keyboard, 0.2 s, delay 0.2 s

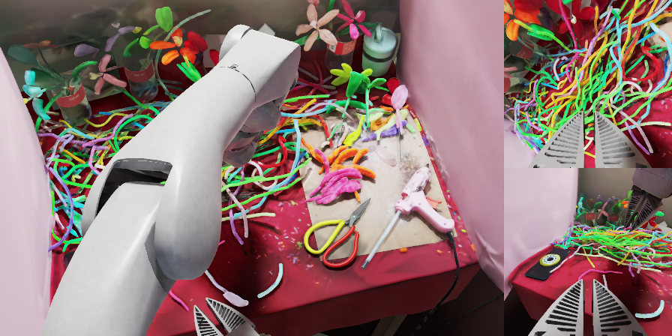R -73 976 320, -50 46 73, 82 0 57, 14. L -80 938 583, -28 92 26, 87 36 -33, 16. Camera 1053, 0 86 51, 100 0 0

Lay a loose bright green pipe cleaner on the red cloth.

R> a1 f1 s1 L> a1 r1 x1
